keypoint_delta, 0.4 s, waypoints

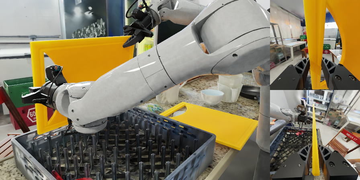R -40 91 829, -63 57 -53, -71 -14 68, 11. L -286 195 602, -73 7 68, 69 1 73, 33. Camera 460, 0 31 95, 100 -1 0

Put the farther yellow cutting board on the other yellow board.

R595500525491479493513498482 L550440534530589484569588538
